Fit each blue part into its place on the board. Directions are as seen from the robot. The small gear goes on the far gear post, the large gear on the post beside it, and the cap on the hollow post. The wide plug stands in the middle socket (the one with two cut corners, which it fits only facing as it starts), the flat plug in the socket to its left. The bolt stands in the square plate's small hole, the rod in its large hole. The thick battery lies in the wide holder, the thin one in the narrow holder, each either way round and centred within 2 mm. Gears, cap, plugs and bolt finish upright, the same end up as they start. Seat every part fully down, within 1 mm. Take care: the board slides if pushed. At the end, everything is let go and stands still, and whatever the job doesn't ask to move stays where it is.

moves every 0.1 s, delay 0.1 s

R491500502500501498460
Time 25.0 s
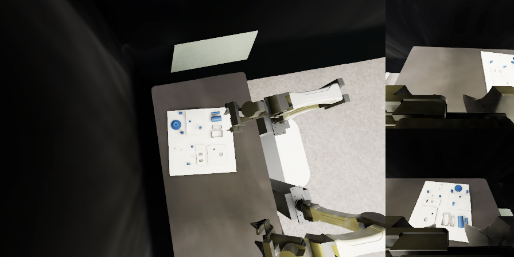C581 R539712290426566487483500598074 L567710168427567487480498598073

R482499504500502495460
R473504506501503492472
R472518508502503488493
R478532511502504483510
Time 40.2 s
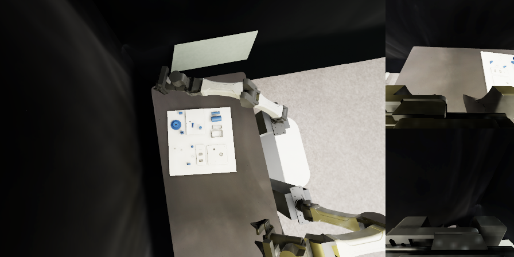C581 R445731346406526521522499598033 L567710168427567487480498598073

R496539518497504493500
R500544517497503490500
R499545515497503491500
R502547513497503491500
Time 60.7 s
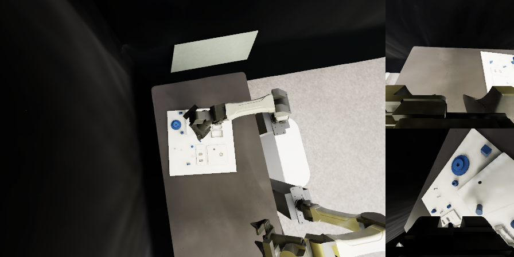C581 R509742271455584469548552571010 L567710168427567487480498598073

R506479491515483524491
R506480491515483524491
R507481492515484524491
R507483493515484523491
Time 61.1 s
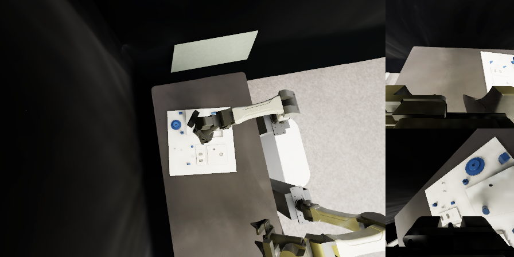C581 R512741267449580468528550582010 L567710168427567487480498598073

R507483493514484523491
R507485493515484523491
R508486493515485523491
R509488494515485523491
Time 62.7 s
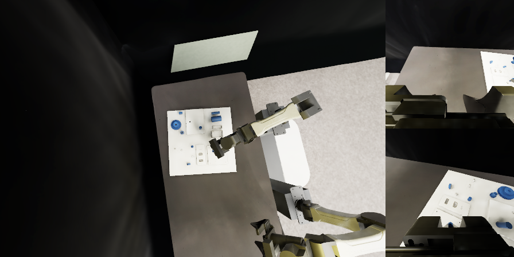C581 R528750257435566463454504589010 L567710168427567487480498598073

R503509507504502501491
R504512507504502500491
R505514508504502499491
R506515508505502498491
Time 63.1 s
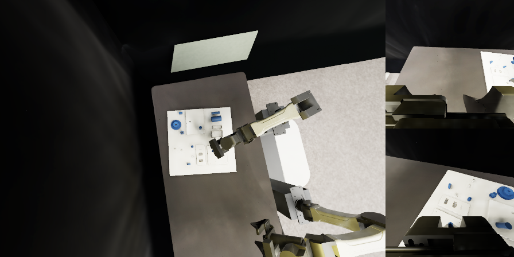C581 R528751257435567464454504589010 L567710168427567487480498598073

R506514508505502498491
R506511508504502499491
R505508507504502500491
R505507507504502500491
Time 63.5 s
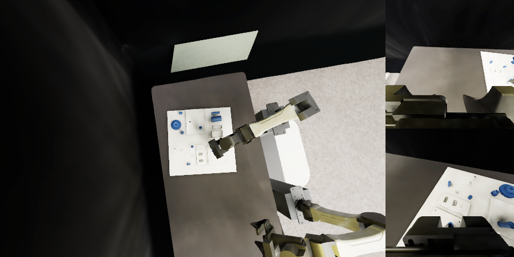C581 R528753257436568464454504589010 L567710168427567487480498598073

R505507507504501500491
R505507507504501500491
R505506506503501500491
R503502504
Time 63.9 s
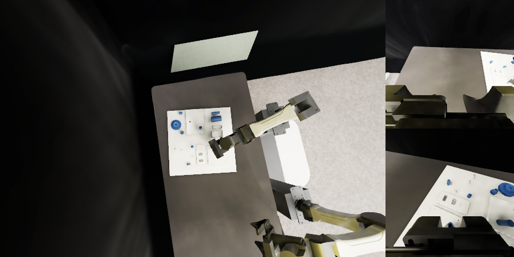C581 R529755258437570466455502589010 L567710168427567487480498598073

R501498501
R499495499
R499495498
R499495499
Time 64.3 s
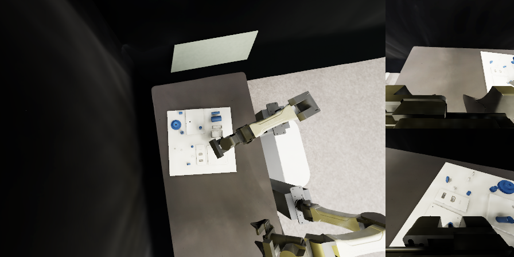C581 R530756259437571468455500589010 L567710168427567487480498598073

R499495499
R499495499
R498495499
R499495499
R499496499
R499496499
R499497499
hold
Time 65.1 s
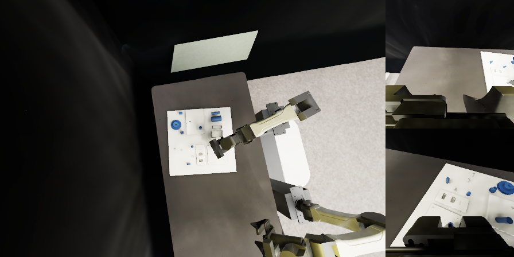C581 R529755259436570468455500589010 L567710168427567487480498598073

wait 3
R501503501
R501506501500500499491
R502508502
R501507502500500498491
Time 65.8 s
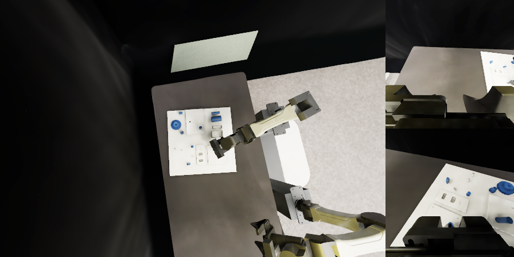C581 R530756259436570468455500589010 L567710168427567487480498598073

R501508502
R501509502501500497491
R501509501
R500508502
R500508502
R501509502
R501509502
R501508501
R501508501
R501507501
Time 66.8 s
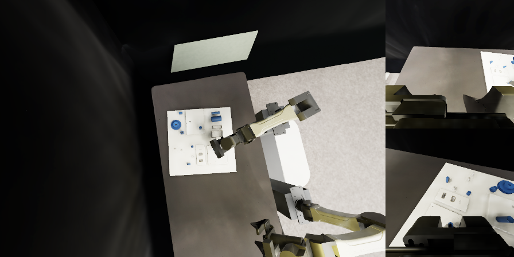C581 R530757259437570468455500589010 L567710168427567487480498598073

R500504501
R500502500
R501502500
R501502500
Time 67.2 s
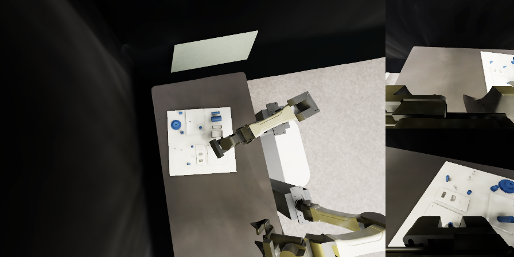C581 R530757259437571468455500589010 L567710168427567487480498598073

R501502500
R501502500
R502502500
R502501500
R503501500
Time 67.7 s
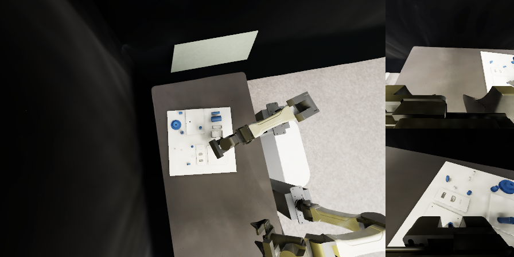C581 R529758259437571468455500589010 L567710168427567487480498598073

R501502500
R499502499
R499502499499500501491
R500501499498500503491
R502500500495500508491
R503500501493500512491
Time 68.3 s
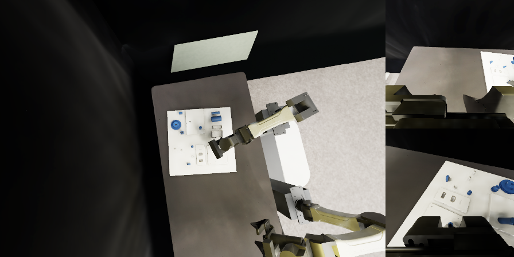C581 R529758259436570468455500589010 L567710168427567487480498598073

R505500501492500516491
R506500501492500516491
R507500502492500515491
R507501504492500514491
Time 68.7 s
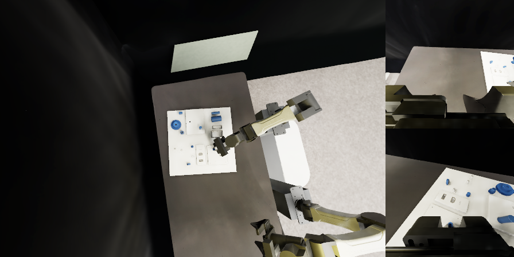C581 R530758259427557463455500589009 L567710168427567487480498598073

R508502504494500511491
R508502503495500509491
R508503502497500506491
R507505502498500503491
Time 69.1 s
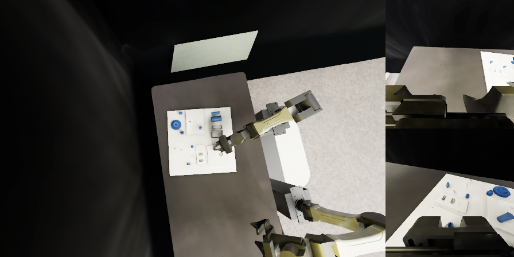C581 R530758260422548461455500589009 L567710168427567487480498598073

R506506502
R505507503
R506506503
R506505503
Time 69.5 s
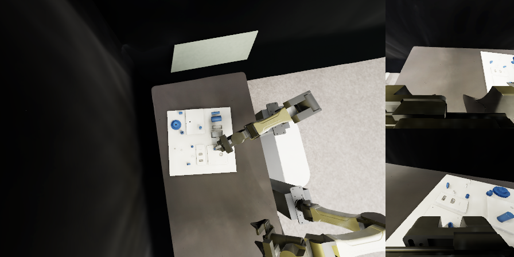C581 R530759260421547460455500589009 L567710168427567487480498598073

R506504502
R506504502
R506504502
R505504503
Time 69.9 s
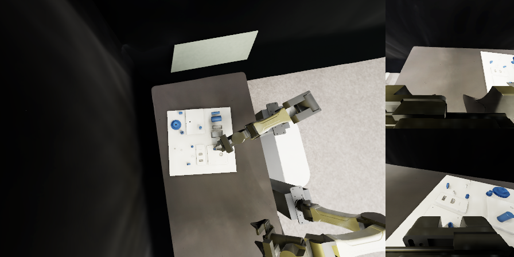C581 R530759260420545460455500589009 L567710168427567487480498598073

R505504503
R505504503
R505504502
R506505502
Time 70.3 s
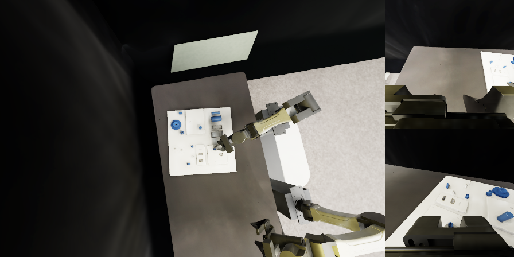C581 R530759260420544460455500589009 L567710168427567487480498598073

R503501501500500499491
R501498500
R501497500500500499516
R501496500500500499516
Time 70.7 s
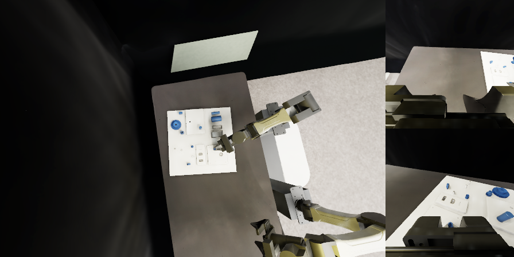C581 R530759260420544460455499589010 L567710168427567487480498598073

R501494500500500499515
R500490498
R499477499498500503500
R498464500497500505500
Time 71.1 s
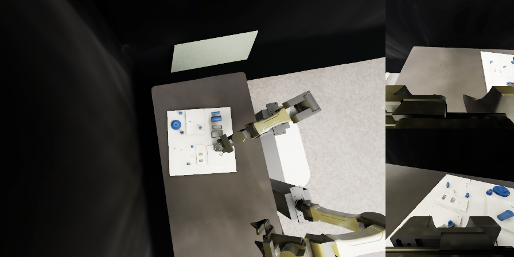C581 R531760260421546460455500589025 L567710168427567487480498598073

R498452500497500507500
R497443499496500509500
R494449500497501505500
R489457503498502501500
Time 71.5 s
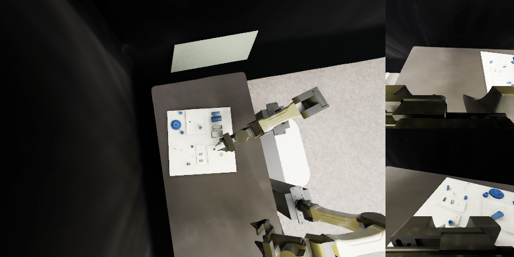C581 R533751261420544460455500589025 L567710168427567487480498598073

R485469505500503497511
R483477509501505494511
R484484512501506492505
R484489512502506490500
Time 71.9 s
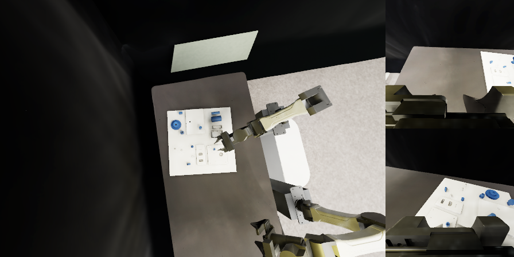C581 R531748263422550463457500590036 L567710168427567487480498598073

R484491513502506489500
R484492514502506489500
R484489514502507490500
R483486514502507490500
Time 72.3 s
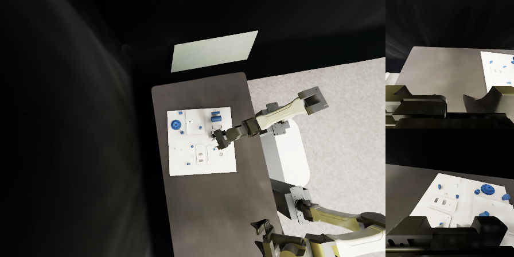C581 R527749268428563471464502593034 L567710168427567487480498598073

R482486515502507490500
R482486517502507490500
R483488519502507490500
R484489519502507489500
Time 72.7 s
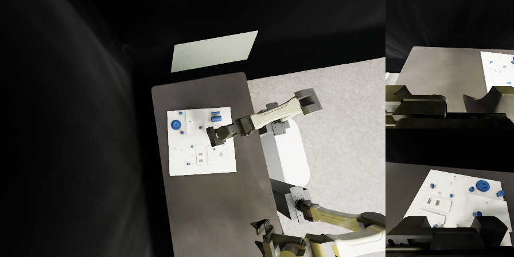C581 R523748273435572478470502595034 L567710168427567487480498598073

R484489518502507489500
R483489518503507489500
R482489519503507490500
R482489521503508490500
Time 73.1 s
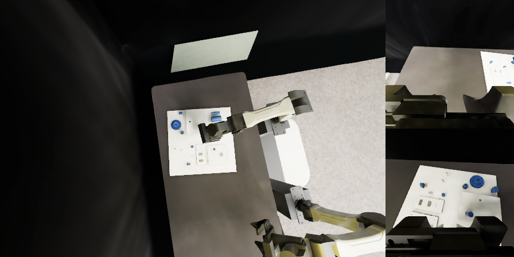C581 R519748278444582484476502597034 L567710168427567487480498598073

R481490525503508490500
R481491527503508490500
R485491521503506494500
R487493519502504497500
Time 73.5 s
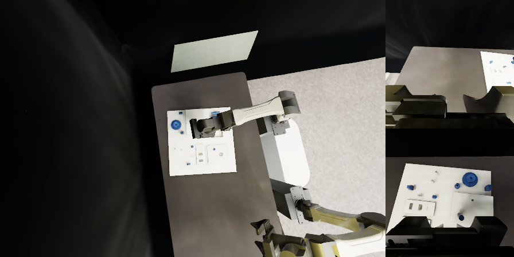C581 R514748285454588490484502599034 L567710168427567487480498598073

R487493516
R482492516502502502500
R479491515501501503500
R482492510501500504500
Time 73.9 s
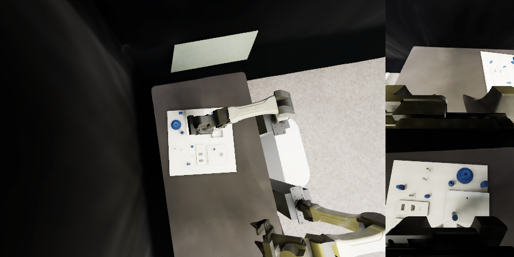C581 R515750288458591492486502599034 L567710168427567487480498598073

R485493506501499504500
R487493503501499504500
R489495502501499503500
R490497503
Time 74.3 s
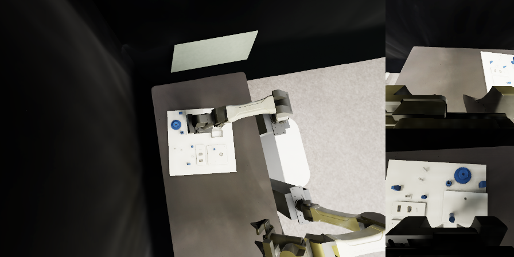C581 R514751290459591493487502599034 L567710168427567487480498598073

R490498503501499502500
R490497503
R490496503501499503500
R489494502501499504500
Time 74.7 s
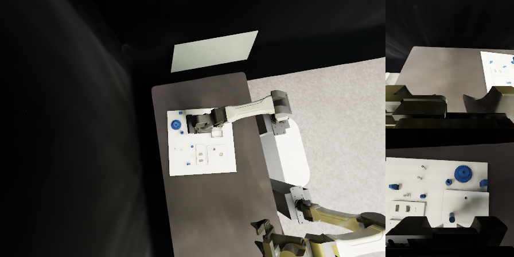C581 R515752290461592493487502599034 L567710168427567487480498598073

R488492502501499504500
R488492502501499504500
R488492502501499504500
R488492502500499504500
R490492502500500504500
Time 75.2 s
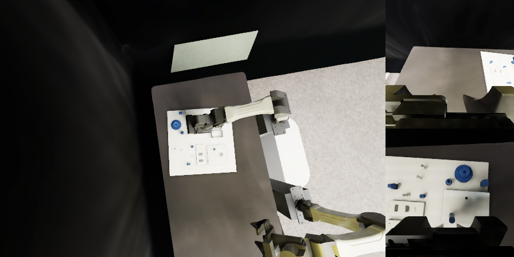C581 R514752290461592493486501599034 L567710168427567487480498598073

R493494502500500503500
R495497502
R496497501
R497498501
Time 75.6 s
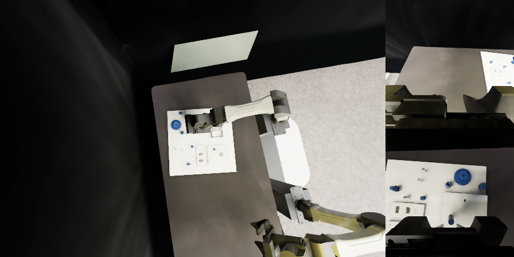C581 R512751290459591493485501599034 L567710168427567487480498598073

R498499500
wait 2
R493501499500501503500
R487501499499501506500
R484503498499501507500
R484505498499501507500
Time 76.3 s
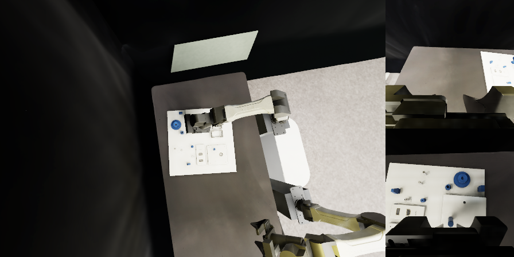C581 R509750290455589493486501599034 L567710168427567487480498598073

R491511499500501503500
R498515499500500500500
R503515500
R506516500500500496500
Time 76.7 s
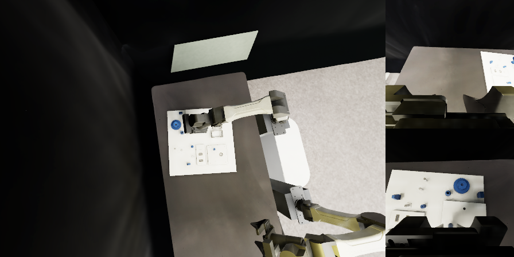C581 R506751290451587492486501599034 L567710168427567487480498598073

R509517501500500495500
R510518501501500494500
R512518502501501494500
R513518501501500493500
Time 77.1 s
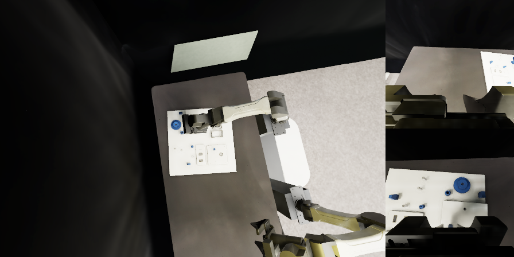C581 R506753290453588492486501599034 L567710168427567487480498598073

R513516501501500494500
R513515501501500494500
R513513501501500494500
R513512501501500494500
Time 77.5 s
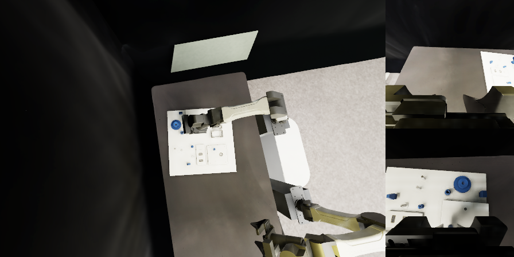C581 R506754290453588493486501599034 L567710168427567487480498598073

R513512501501500494500
R513512501501500495500
R512511501501500495500
R511509500500500496500
R506504500
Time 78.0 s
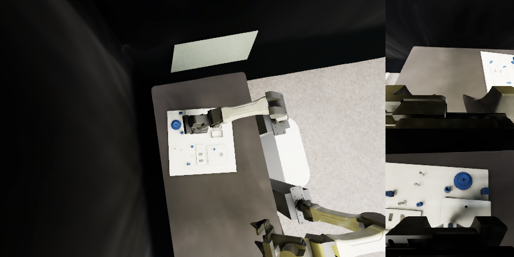C581 R509756290457590493486501599034 L567710168427567487480498598073

R502501499
hold
R499498499
R499498499
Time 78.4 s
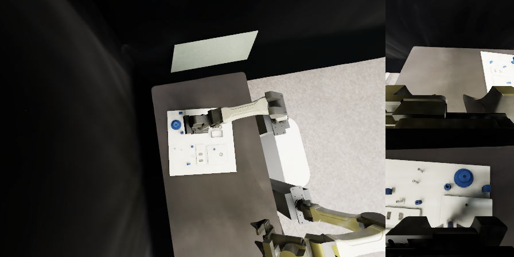C581 R510757290458590493486501599034 L567710168427567487480498598073

R499498499
R499498500
hold
R499498500
hold
R499498500
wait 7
R500499500500500500466
R500500500500500500466
R500500500500500500479
R501500499499500500487
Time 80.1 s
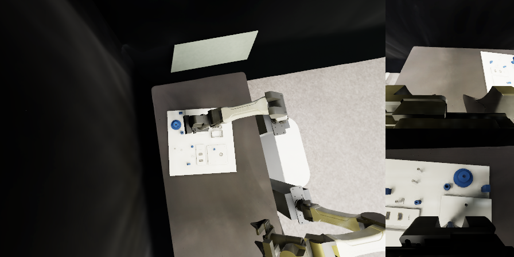C581 R510757290458590494486500599013 L567710168427567487480498598073

R501499499499500500487
R501499499499500500487
R499494498499500501490
R497489498499500502490
R496480498499500503490
R495472498499500505490
R495462498498500506490
R495453498498500507490
R504452487499495505490
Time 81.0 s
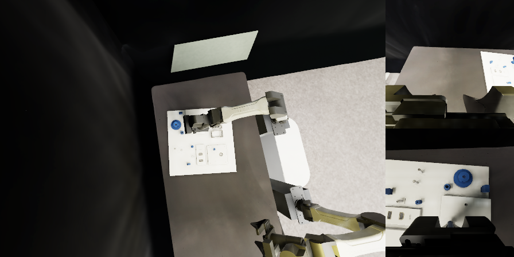C581 R510754290458590493486500599013 L567710168427567487480498598073

R512455476500491503490
R520465466501487500490
R525473458501483498490
R524479460501484498490
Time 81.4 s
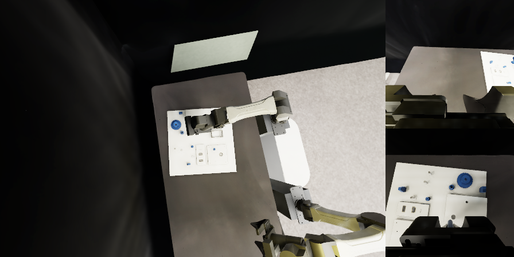C581 R514747284459591491478500598013 L567710168427567487480498598073

R524480462501484498490
R524479464501485499490
R523479464500485499490
R524479461500485499490
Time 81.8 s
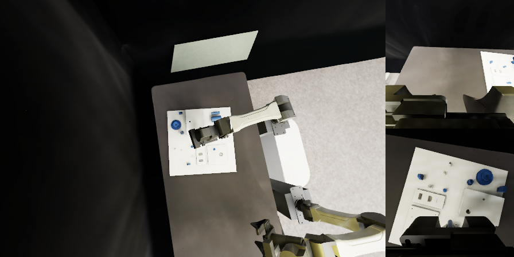C581 R522747273467593488465500594013 L567710168427567487480498598073

R524481460500485499490
R523481460499486500490
R522483459498487501490
R521486458498489502490
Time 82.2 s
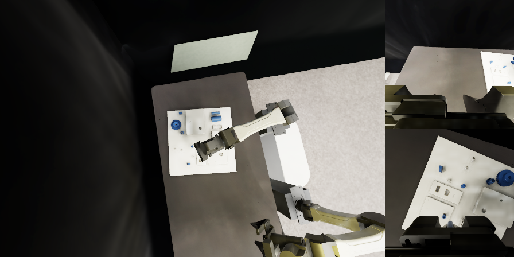C581 R531747262473595486453500588013 L567710168427567487480498598073

R515486467497492503490
R511489471497496504490
R508493475496499504490
R506501483497500502490
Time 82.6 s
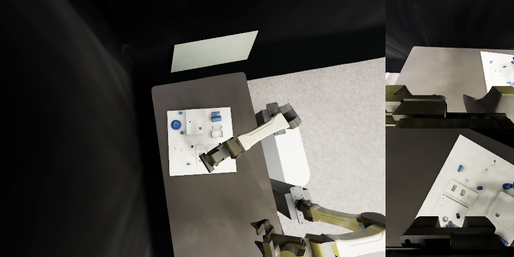C581 R535747254475595483446500584013 L567710168427567487480498598073

R504506488499500501490
R501507492500500500490
R499507494500501500490
R500510495501500499490
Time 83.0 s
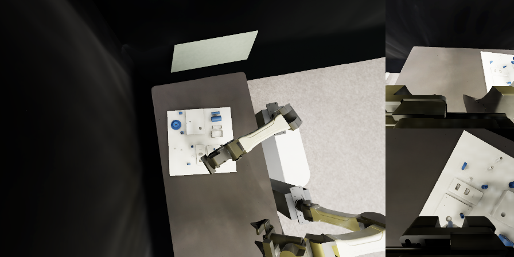C581 R537748252476596483447501584013 L567710168427567487480498598073

R501513496
R502515496502500498490
R503517497503500496490
R504518497503500496490
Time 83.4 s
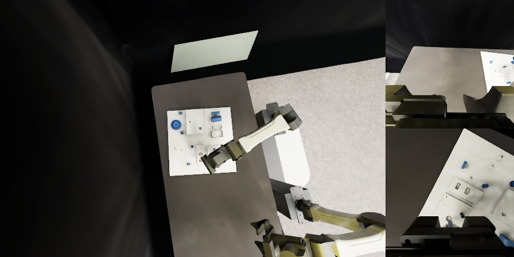C581 R538749252477596484447501585013 L567710168427567487480498598073

R504516498503500496490
R504512497502499497490
R503510497
R503510497
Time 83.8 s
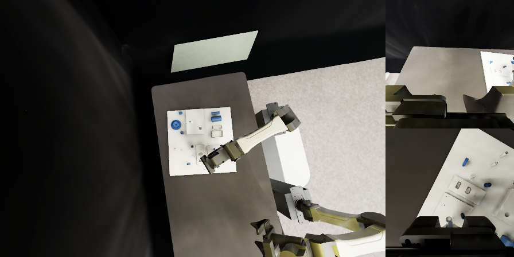C581 R538751253479596485447501585013 L567710168427567487480498598073

R503510497
R503510497
R503508497
R502504498
hold
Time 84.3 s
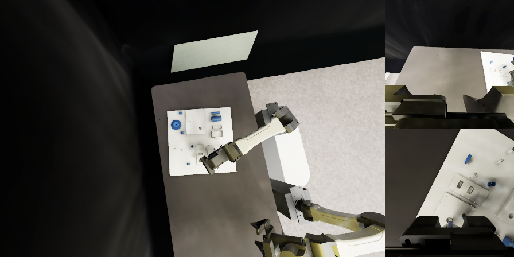C581 R539753252481597486446501584013 L567710168427567487480498598073

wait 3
R500502500499501502490
R499505499498501504490
R499505499498501504490
R496500497497500505490
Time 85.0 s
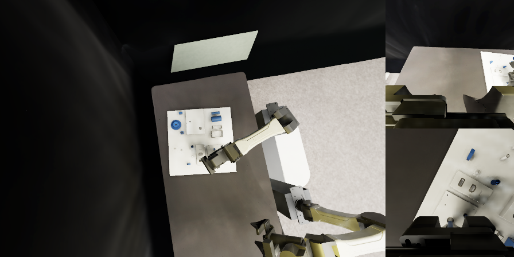C581 R540756252482597487446502584013 L567710168427567487480498598073

R496501497498500504490
R496501497498500504490
R496501497498500504490
R496501497498500503490
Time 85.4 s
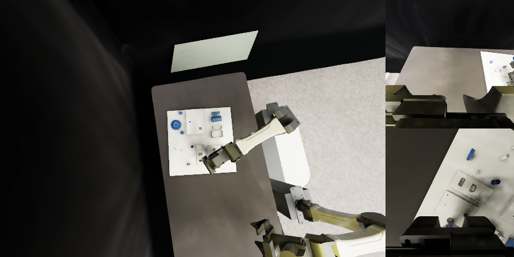C581 R540756252481597486446502584013 L567710168427567487480498598073

R496501497498500503490
R496501497498500503490
R496501497498500503490
R496501497498500503490
R496501497499500503490
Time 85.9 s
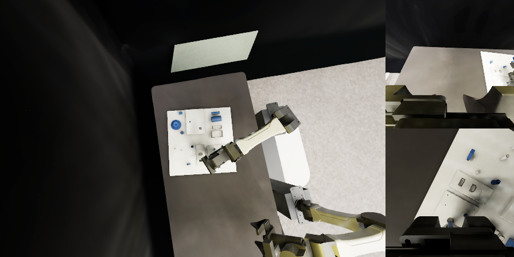C581 R540756252481597486446502584013 L567710168427567487480498598073

R496501497499500503490
R495500497499500503490
R494500496499500503490
R493500496499500503490
R493500496499500503490
R493500496499500503490
R493500496499500503490
R493500496499500503490
R493500496499500503490
R493500496499500503490
R493500496499500503490
R493500495499500503490
R493500496499500503490
R493500496497500505490
R493500496495500508490
R492501495495500509490
R490501494495500508490
R491501494494500510490
